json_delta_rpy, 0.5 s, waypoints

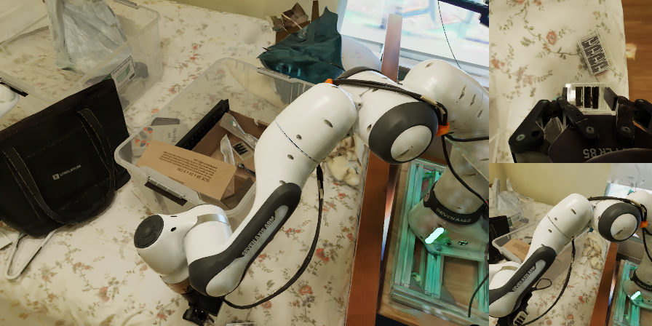R 481 426 62, -30 -6 -95, -2 100 -5, 64. Camera 282 707 994, 25 -60 -76, -93 -38 -1

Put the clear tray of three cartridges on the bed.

{"arm": {"position": {"x": 8.9, "y": 4.6, "z": -30.0}, "rotation": {"roll": 1.0, "pitch": 0.4, "yaw": 1.5}, "grip": 0.27}}
